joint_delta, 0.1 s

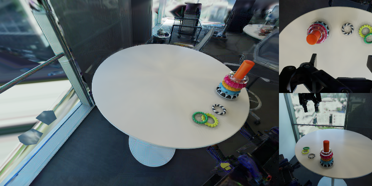R joints 1 -30 -4 -133 -8 105 -14, 405 -45 365, 2 -10 -99, -27 96 -10, 88. Camera 279 502 464, 61 -34 -72, -48 -88 1

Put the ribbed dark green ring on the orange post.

R524520509463508541481500
